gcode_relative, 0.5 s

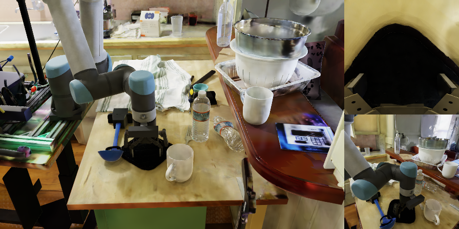R 361 -358 14, 0 0 -100, -100 0 0, 85. Camera 425 -1178 704, 2 84 -54, 100 -3 0

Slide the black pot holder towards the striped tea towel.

G91 G1 X9.8 Y50.2 Z0.1
